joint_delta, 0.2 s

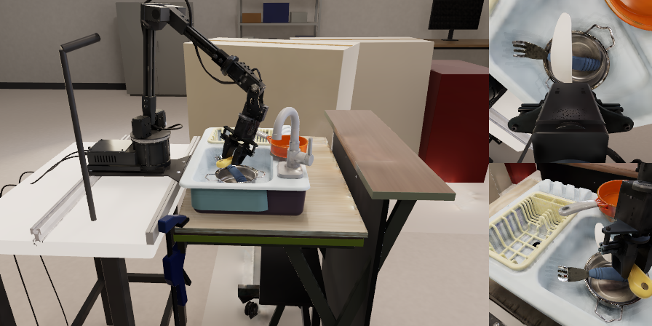R joints -21 7 29 -9 72 -67, 213 -110 103, -34 -5 -94, 73 -65 -23, 22. Camera 261 -900 421, -2 92 -39, 100 2 -1

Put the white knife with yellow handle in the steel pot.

R498525511499477500478
